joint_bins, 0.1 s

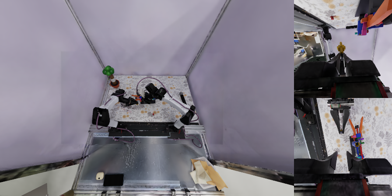R joints 50 91 93 -56 -19 -27, 212 16 239, 12 64 -76, 99 -12 5, 36. L joints -10 82 52 -50 57 -99, 224 104 177, -5 -85 -53, 99 -9 6, 9. Camera -175 -4 972, 50 0 -87, 1 -100 0

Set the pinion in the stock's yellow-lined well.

130 129 127 131 129 129 104 128 128 128 128 128 128 0
